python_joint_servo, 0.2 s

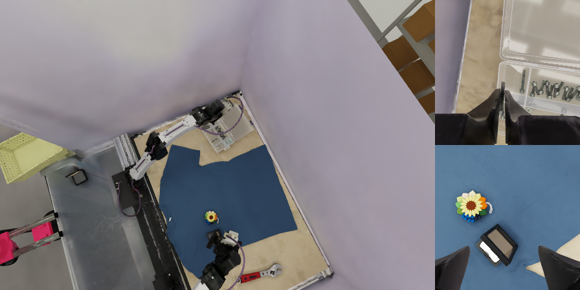R joints 15 85 66 -36 -23 -22, 330 -159 140, 39 51 -77, 73 -68 -9, 89. L joints 12 140 134 -50 -10 3, 561 453 92, 49 28 -82, 25 -95 -18, 5. Camera 385 24 1313, 10 21 -97, 91 -41 0
right.servo_j([0.264, 1.487, 1.149, -0.631, -0.404, -0.390])
right.gripper.move(0.089)
left.servo_j([0.211, 2.452, 2.336, -0.865, -0.179, 0.050])
left.gripper.move(0.005)

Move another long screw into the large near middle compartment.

left.servo_j([0.181, 2.380, 2.227, -0.836, -0.191, 0.022])
left.gripper.move(0.000)
